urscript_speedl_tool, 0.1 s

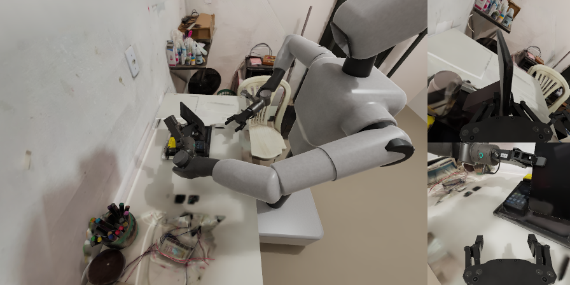R 95 626 652, -76 24 -61, -59 13 79, 72. L -112 577 628, -2 12 99, 86 -51 8, 12. Camera 721, 0 76 65, 100 0 0

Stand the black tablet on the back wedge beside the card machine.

speedl(in_tool([0.000, 0.000, 0.000, 0.00, 0.00, 0.00]), a=5) # right
rq_move(0) # right
speedl(in_tool([-0.009, -0.009, -0.001, 0.00, 0.00, 0.00]), a=5) # left
rq_move(254) # left
